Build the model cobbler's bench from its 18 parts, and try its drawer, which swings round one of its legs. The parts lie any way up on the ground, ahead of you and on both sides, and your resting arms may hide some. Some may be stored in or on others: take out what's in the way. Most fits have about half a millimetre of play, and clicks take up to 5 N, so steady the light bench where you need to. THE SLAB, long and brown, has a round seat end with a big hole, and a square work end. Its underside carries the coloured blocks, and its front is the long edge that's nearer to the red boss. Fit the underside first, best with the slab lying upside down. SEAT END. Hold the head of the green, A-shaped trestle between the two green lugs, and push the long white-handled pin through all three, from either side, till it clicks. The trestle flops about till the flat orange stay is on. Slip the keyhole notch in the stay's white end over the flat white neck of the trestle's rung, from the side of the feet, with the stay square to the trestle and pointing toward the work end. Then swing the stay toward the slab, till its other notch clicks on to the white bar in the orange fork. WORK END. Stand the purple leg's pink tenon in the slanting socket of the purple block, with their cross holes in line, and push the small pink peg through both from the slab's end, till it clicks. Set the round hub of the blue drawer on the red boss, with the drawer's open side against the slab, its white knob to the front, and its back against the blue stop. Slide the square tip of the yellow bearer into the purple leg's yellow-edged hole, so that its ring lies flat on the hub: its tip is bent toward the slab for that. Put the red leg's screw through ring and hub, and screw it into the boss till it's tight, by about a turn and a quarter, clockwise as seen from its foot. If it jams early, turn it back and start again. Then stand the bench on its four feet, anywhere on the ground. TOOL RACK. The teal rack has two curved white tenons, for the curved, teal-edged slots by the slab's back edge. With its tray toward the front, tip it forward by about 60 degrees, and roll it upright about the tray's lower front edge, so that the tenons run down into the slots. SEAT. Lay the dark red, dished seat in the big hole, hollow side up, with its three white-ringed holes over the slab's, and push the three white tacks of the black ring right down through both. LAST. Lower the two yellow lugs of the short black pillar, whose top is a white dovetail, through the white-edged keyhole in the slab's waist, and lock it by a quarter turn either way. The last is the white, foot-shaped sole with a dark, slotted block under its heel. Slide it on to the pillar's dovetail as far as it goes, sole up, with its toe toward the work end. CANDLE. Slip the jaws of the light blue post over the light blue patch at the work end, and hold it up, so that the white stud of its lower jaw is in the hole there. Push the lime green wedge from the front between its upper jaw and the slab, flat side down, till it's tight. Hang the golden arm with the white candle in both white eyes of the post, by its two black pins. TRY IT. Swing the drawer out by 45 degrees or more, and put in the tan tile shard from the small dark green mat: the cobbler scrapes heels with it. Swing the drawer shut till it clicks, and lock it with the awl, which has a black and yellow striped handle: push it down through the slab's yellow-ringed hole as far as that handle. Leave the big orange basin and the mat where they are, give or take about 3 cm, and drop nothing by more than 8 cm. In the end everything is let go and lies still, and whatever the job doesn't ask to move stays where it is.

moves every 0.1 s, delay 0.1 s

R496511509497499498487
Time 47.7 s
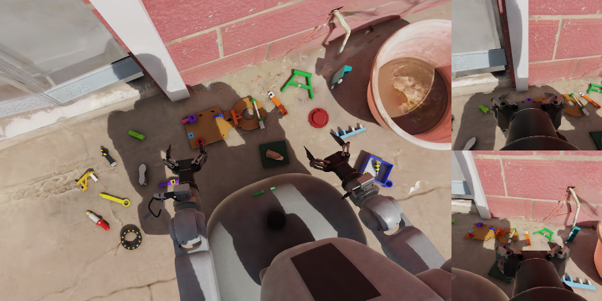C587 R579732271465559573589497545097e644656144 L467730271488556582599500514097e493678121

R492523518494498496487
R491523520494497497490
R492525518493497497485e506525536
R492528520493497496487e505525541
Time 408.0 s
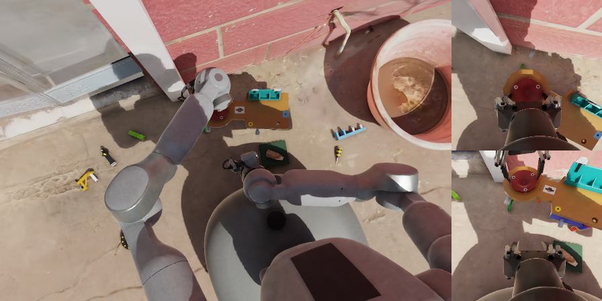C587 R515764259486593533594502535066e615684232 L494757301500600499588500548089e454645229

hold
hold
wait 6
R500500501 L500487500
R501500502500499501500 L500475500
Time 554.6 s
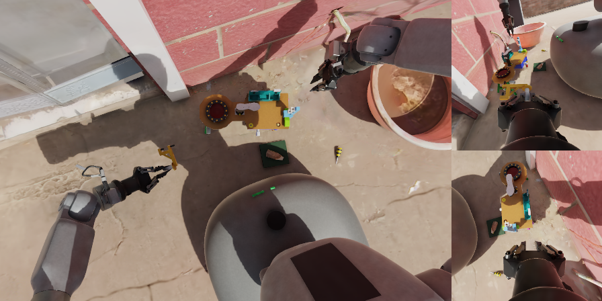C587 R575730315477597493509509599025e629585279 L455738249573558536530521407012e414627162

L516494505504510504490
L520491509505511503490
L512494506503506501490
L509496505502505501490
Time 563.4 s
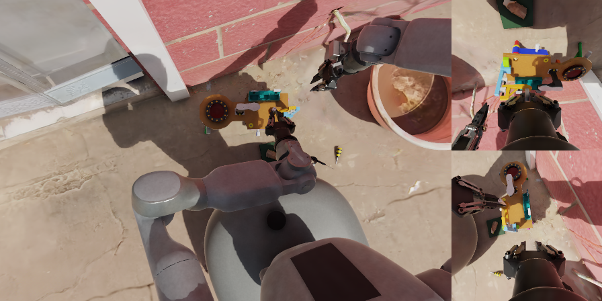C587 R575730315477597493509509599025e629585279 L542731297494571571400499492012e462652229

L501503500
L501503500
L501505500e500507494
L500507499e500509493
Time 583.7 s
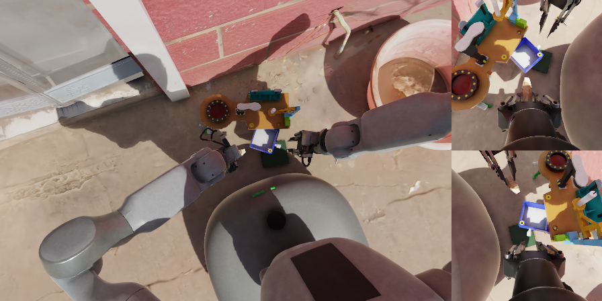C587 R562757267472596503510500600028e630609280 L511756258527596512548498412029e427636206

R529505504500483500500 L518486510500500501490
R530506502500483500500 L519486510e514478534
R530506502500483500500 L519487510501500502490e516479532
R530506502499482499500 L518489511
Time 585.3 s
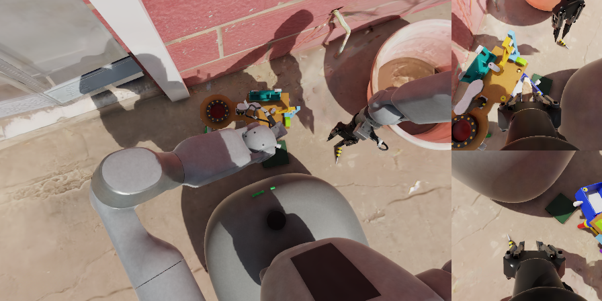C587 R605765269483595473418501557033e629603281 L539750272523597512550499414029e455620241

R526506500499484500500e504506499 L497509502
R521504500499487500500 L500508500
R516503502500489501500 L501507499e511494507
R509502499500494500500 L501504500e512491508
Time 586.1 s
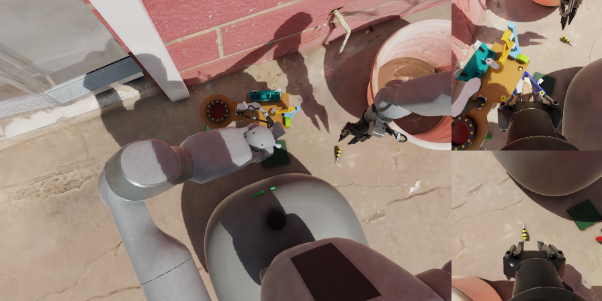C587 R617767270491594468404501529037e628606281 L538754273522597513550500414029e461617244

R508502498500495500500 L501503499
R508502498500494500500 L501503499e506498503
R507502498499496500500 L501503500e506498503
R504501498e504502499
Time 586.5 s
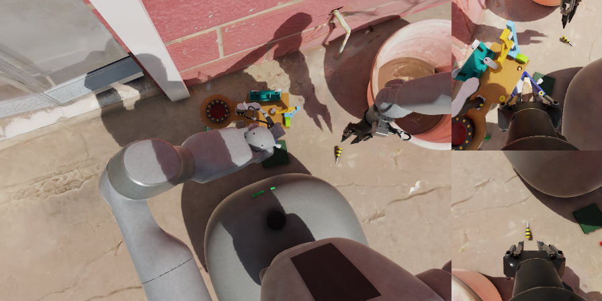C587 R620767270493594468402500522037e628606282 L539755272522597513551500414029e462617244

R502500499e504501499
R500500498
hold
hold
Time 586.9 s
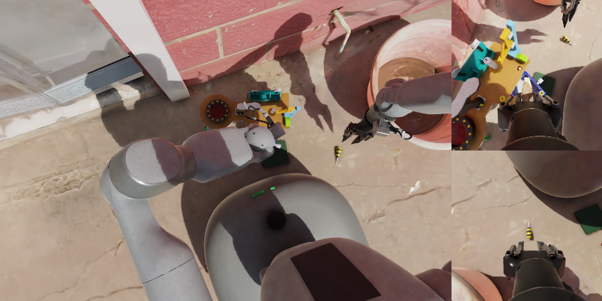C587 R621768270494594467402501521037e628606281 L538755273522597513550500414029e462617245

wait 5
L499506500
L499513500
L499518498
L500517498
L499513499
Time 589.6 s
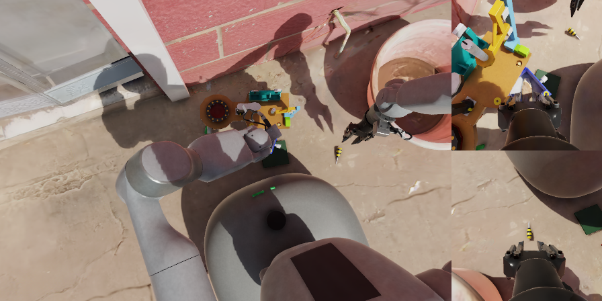C587 R621768270493594467402501521037e628607281 L538767273522597513550500414036e464626243

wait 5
L498490499
L495479497
L495464497500498500500
L495455495500497499500
L507462494499492497493
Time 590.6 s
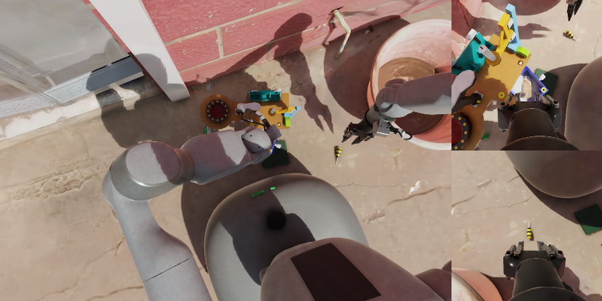C587 R621768270493594467402501521037e628607281 L536758272521597513552500415036e460621243

L516474494497486497493e496489500
L522483492496484496489e504497503
L521486497497484496493
L520492496497484496490
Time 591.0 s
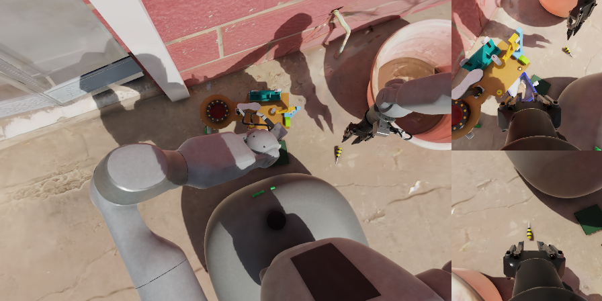C587 R621768270493594467402501521037e628607281 L541748269522597514568495427026e457617242

L522496495497484496493
L521500495496483496490
L521503496496483496493
L520507496497484497492
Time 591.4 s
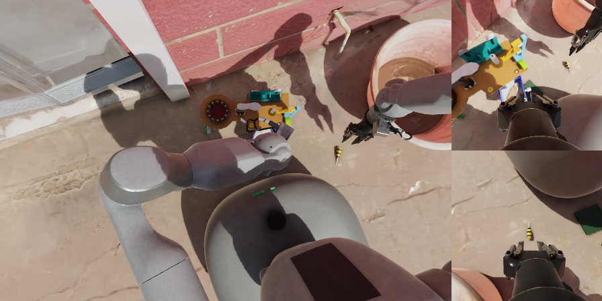C587 R621768270493594467402501521037e628607281 L549747267523596514583488446015e458623241

L517509497498486497495
L513508498498490498500
L508508499498492499492
L508506501499493498493e499523490
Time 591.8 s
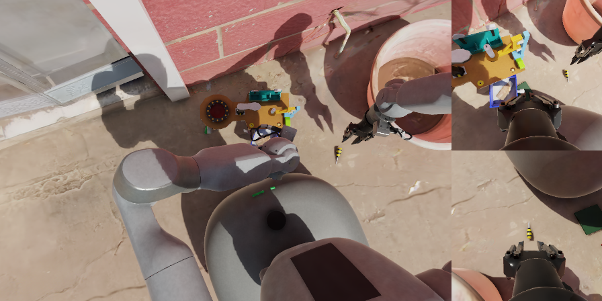C587 R621768270493594467402501521037e628607281 L555750266524596515591483462005e461630240

L507506500499494498500e497524488
L505506499499495499500
L505505501499495499500
L506505500499495499500
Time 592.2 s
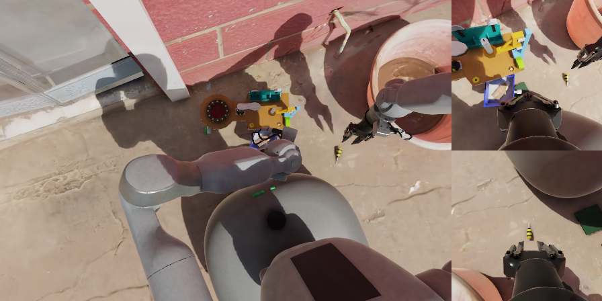C587 R621768270493594467402501521037e628607281 L557752265524596516593481469000e461637237

L505505500499495499500e501517492
L504503500e499514492
hold
L499500503
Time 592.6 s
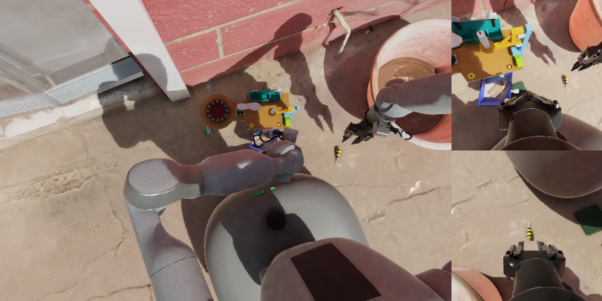C587 R621768270493594467402501521037e628607281 L559754265525596516595480474000e461642235

L499500502
L499500502
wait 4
L499515500
L499529500
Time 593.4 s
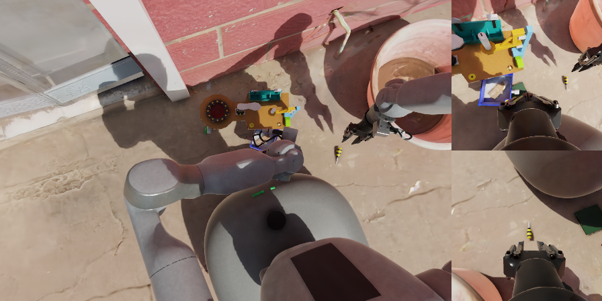C587 R621768270493594467402501521037e628607281 L559755266525596516595480475000e461643235

L497538498
L498537499e510524489
L489524501e499517488
L482511500
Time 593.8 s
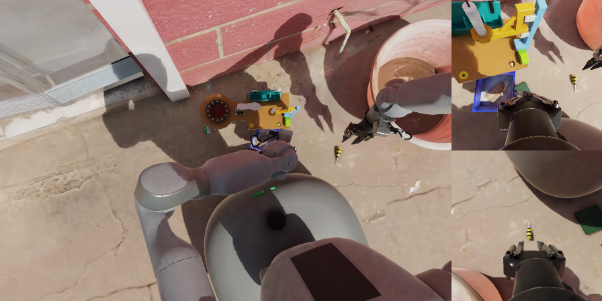C587 R621768270493594467402501521037e628607281 L558768266525596516595480474000e464648232

L477502504
L476500502
L477499501
L477500503e484496492
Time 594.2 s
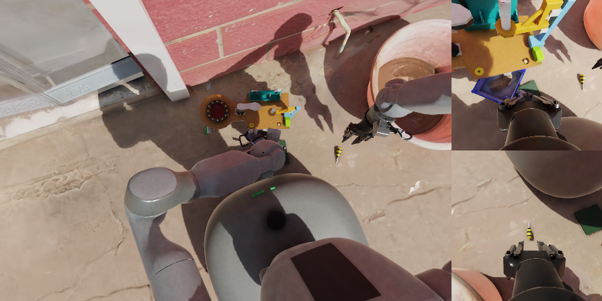C587 R621768270493594467402501521037e628607281 L549769267525596516595480475000e458648229

L478500506e487496494
L480500509
L488500507
L488501508
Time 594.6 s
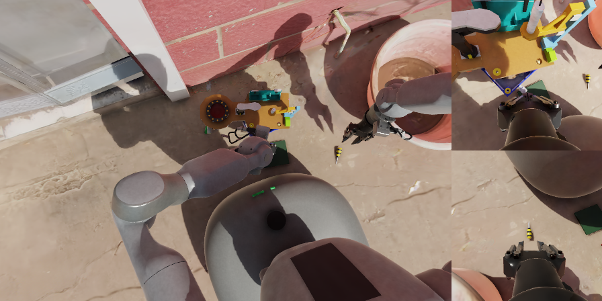C587 R621768270493594467402501521037e628607281 L541769270525596516595480475000e453646227

L490501507
L487501510
L491501507
L494500505
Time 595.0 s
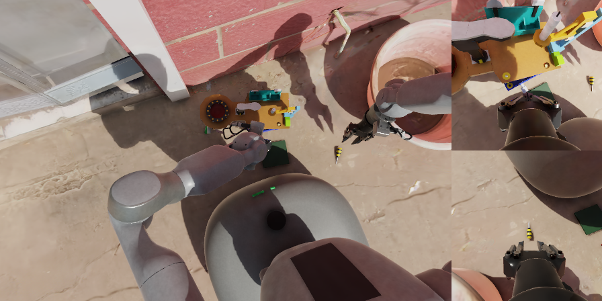C587 R621768270493594467402501521037e628607281 L537769273525596516595480475000e452644228

L494500505e501492506
L494501506e501492507
L495501506
L497501504
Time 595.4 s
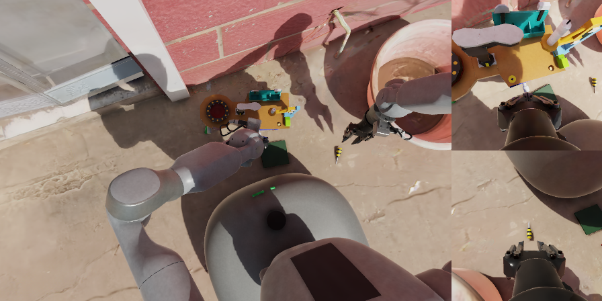C587 R621768270493594467402501521037e628607281 L535769275525596516595480475000e452643229

L496500506
L497500505
L499500502
hold
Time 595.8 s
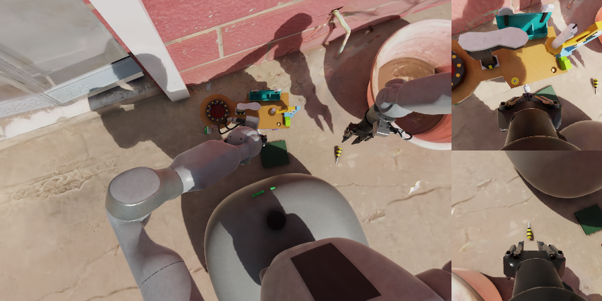C587 R621768270493594467402501521037e628607281 L534769277525596516595480475000e452642229

hold
R499514494500499499500 L501497495
R498528489 L500494490
R497523491 L500495491
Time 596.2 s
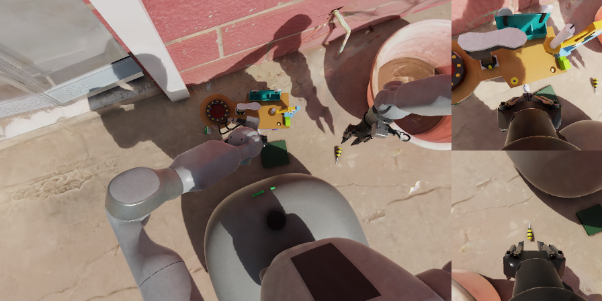C587 R621771268494594467402501521037e628609281 L534768276524596516595480475000e451641229

R498517498500500499500 L501483495
R498520498 L500469498
R498518496 L502470500e491478505
R498514498 L504470499e493476506
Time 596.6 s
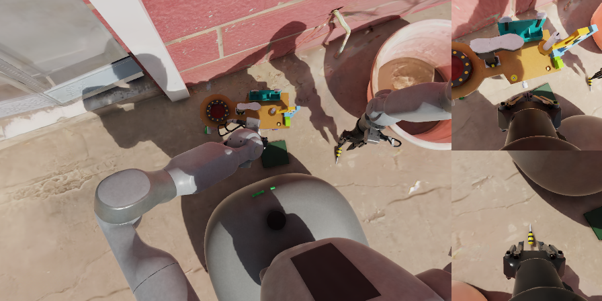C587 R620779264495594466402503521037e625618281 L533761274524596516595480475000e448637229

R498513501 L501467496
R499511500 L501470497
R499508501 L502485499
R498507502 L502496498
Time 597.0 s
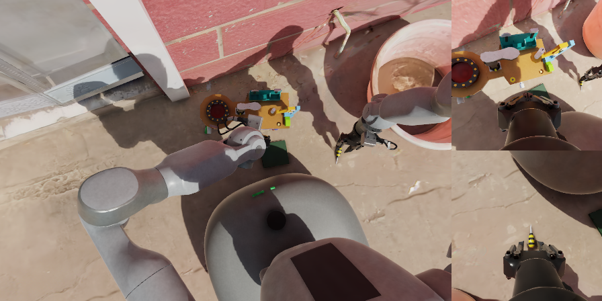C587 R620784262495594466402503521037e624622281 L534749274524596516595480475000e445629230

R498505501501499500463 Le502494504
R498502502501499500463 Le502494504
R499501502501500500474
R499500502500500500485 L501500498
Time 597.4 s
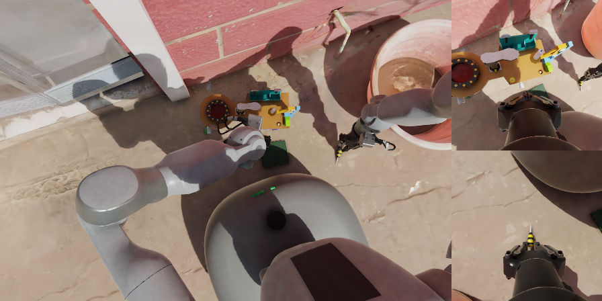C587 R620785262495594466402503520016e623624281 L534749274524596516595480475000e445628231

R499500502500500500485
R499500502500500500485
R499496502
R500491502
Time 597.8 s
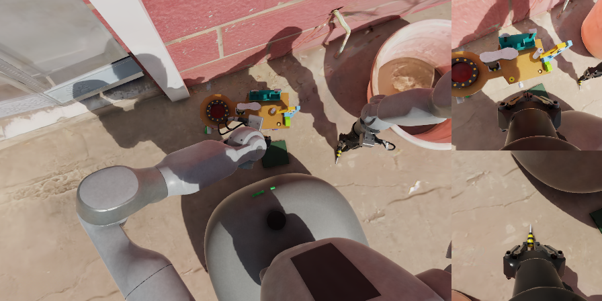C587 R620785263495594466402502520016e624623281 L534749274524596516595480475000e445628231

R500483500e511483500
R502479498e514479500
R500480498 Le503494505
R500488498 Le503493505
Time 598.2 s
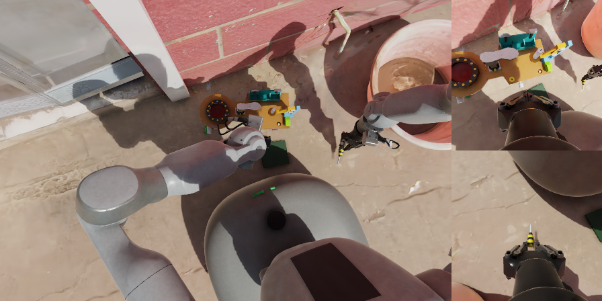C587 R619779263495594467402502520016e626617281 L534749274525596516595480475000e445628231

R502491497
R502490497
R501490499
R502491498
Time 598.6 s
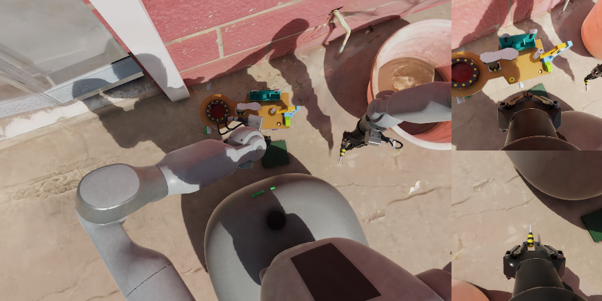C587 R619775263495594467402502520016e628613281 L534749274524596516595480475000e446626232

R502492498
R502492499
R501492499 Le503494504
R501494498 Le503494504
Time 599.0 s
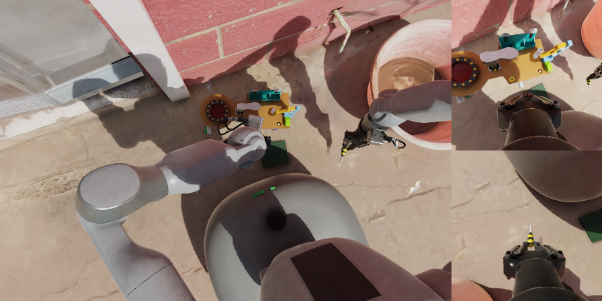C587 R619771263495594467402502520016e629610281 L534749273525596516595480475000e446626232

R502497498
R502499498
R502499499
hold
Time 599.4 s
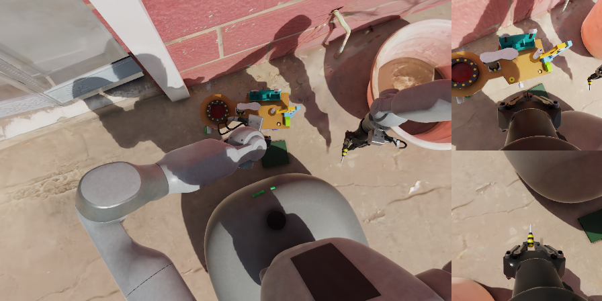C587 R619770263495594466402502520016e629609281 L534749274524596516595480475000e446625233

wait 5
R486495503501493503490 L498500500
R473489506501485507490 L495501499
R476491506500489505490 L495501500
R476491506501490505490 L494501500
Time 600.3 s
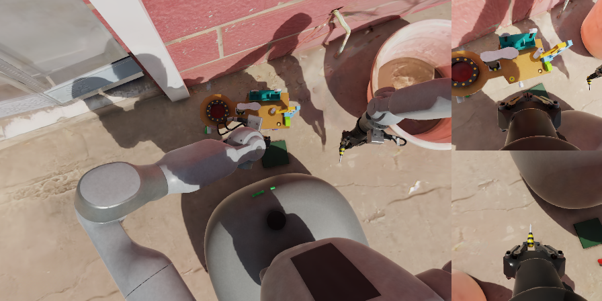C587 R614768264495594466400497509016e627607282 L533749273525596516595480475000e446625233

R471489506502486508490 L493500500
R476492505502491506490 L494500499
R476492505502491506490 L494501499
R471489506504487509490 L494501499500500499500
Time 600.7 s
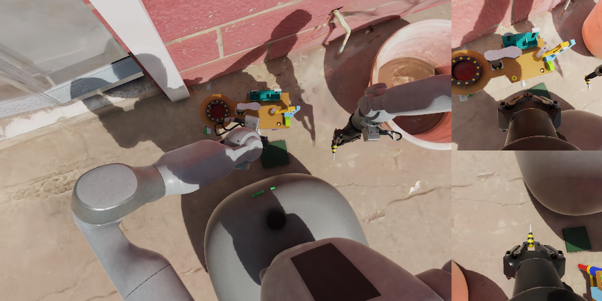C587 R606764266492594467401489494016e624603283 L532749273525596516595480475000e445624232

R476491506503491507490e501493499 L494501500
R476491504503492507490e504493499 L494500499e498493501
R471488506506489510490 L494500499e498493501
R476490505505492507490 L495500499
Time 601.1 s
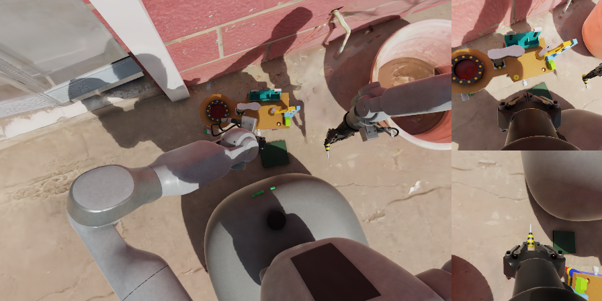C587 R596760269486595471405480477016e624600282 L530749273526595516594479475000e444623232

R477491503505493507490 L495501499
R471489506507490510490 L493501499
R477491504505493508490 L494501500
R477491504506494508490 L494500499500500499500
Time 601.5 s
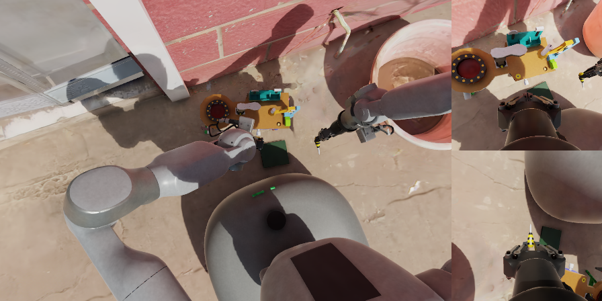C587 R586756271479595478411471464016e625597282 L528750272526595516594479475000e443622231

R471488506509492510490 L493500499
R478490504506494507490 L493501499
R478490503507495508490 L495501499
R471488507511493511490e510499497 L494501499
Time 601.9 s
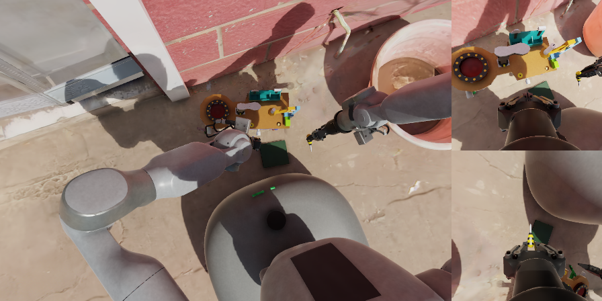C587 R576752275469594487420466451016e626594281 L526750272527595516594477475000e441621230

R466486505512492512490 L492501499e497494499
R465485506513493512490 L492500499e497494499
R465485506514494512490 L492500499500500499500
R466486506514495511490 L492501498
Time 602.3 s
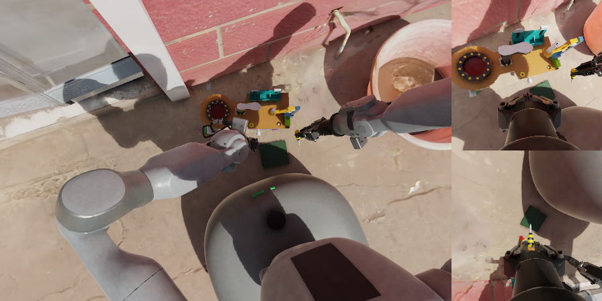C587 R564747278456590499431465437016e628594281 L524750272527595516594477475000e440620230

R468487504514495511490 L491502498
R467486504515495511490 L492501499
R468487503515496510490 L492500499
R467487503515496510490e505520499 L491500499
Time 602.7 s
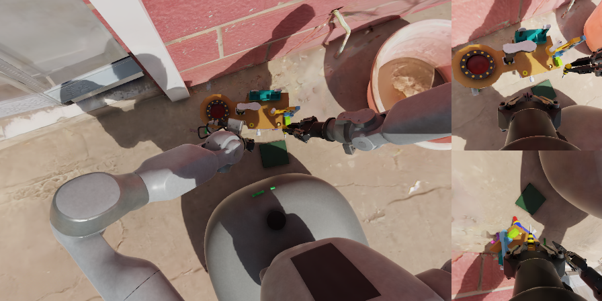C587 R552741282442580516440471425016e628597281 L521750271528595516594476475000e439620228

R467488503515497509490e509525498 L492501498
R468486507516499509490 L492501498500500499500
R467485506517498509490 L492501498
R467487503516497508490e497529500 L491501499e497494499
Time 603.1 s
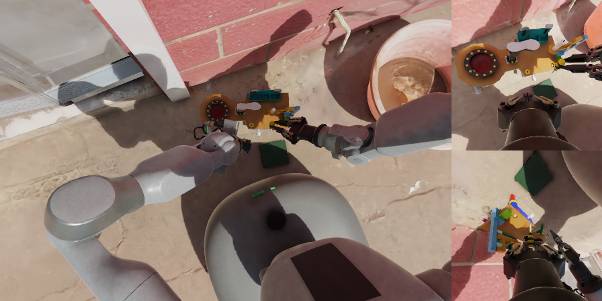C587 R539735285432566532446484417016e628606281 L519750271529594516594476475000e437619227

R469492502515497507490e503534496 L492501499e498494500
R475493510514499507490 L493501499
R481495508511499505490 L495501499
R488504503506499503490e508524493 L494500500
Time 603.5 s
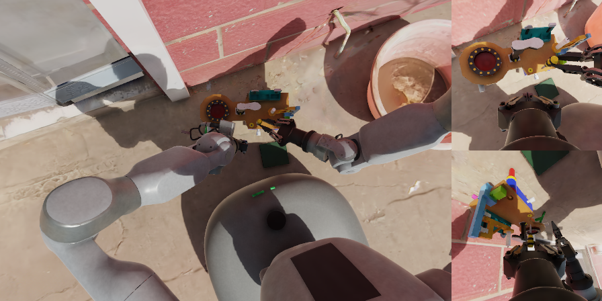C587 R529732286425552542450498413016e626617281 L516751270529594516594475475000e436618226

R493511500e518526489 L495500500
R500512506501502501490 L495501499500500499500
R498506507 L496501499
R498507503e514515491 L495501499
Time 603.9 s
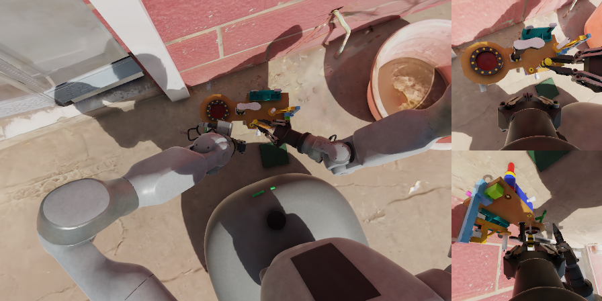C587 R526736287424549543451500413016e630625278 L515750270530594516593474475000e435617225

R498507501e519518488 L495501500
R502507504 L495501500
R500506505 L494501500
R499506502e512514489 L494500500
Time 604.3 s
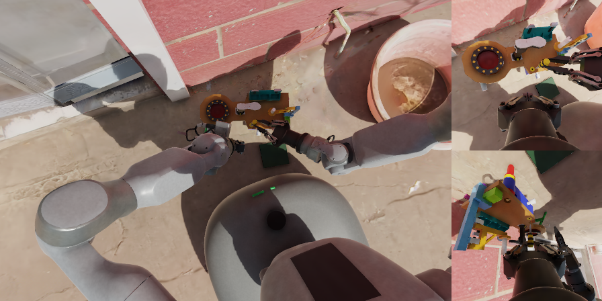C587 R526738287424549543451500413016e634629275 L514751270530594515593474475000e435617225

R499504501e513512490 L496500500
R502500505 L498500501
R500499504
hold
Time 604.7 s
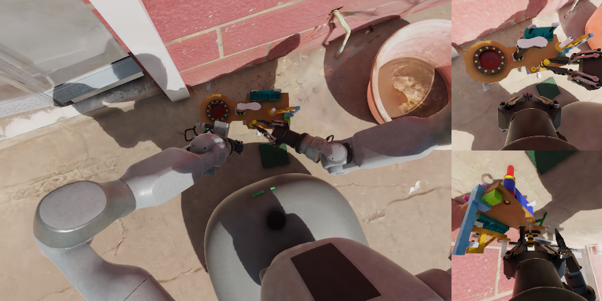C587 R526739287424549543451500413016e636632273 L513751270530594516593474475000e434617224

hold
R499502502501500499490
R499504502500500498490
R497505501e506508494
R497504502e509510492
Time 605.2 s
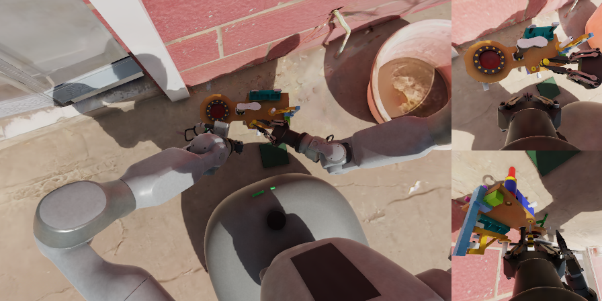C587 R526740287425550543451501413016e636633273 L513751270530594516593474475000e434617224

R500504504
R501504503
R500503500
Re504504496
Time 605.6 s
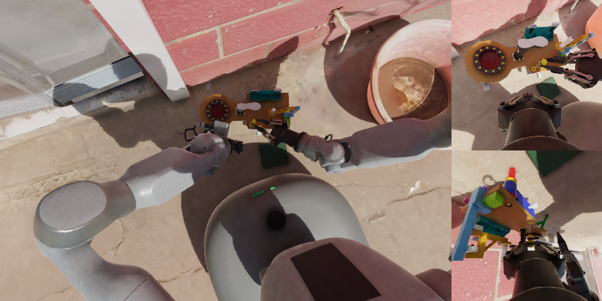C587 R526742288425550543450501413016e638635271 L513751270530594516593475475000e434617224

Re504504496
hold
hold
hold
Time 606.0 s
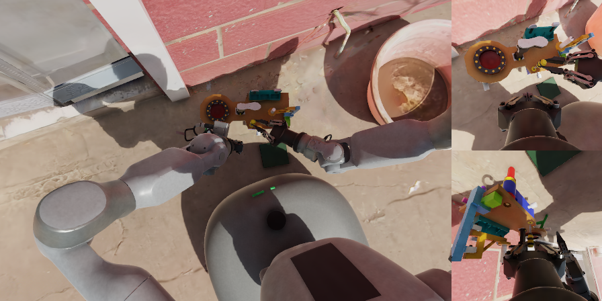C587 R525742288425550543451501413016e639636270 L513751270530594516593475475000e434617224

hold
R500502500
R500503499499500499490
R500503499
R499502499e506507493
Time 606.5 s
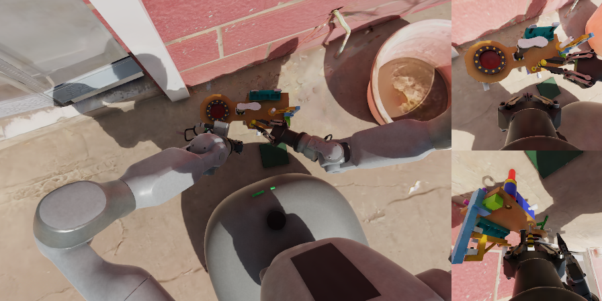C587 R526743288425551543450501413016e640637269 L513751270530594516593475475000e434617224

R499503499e507509492
R501502502
R500502502
R500503501
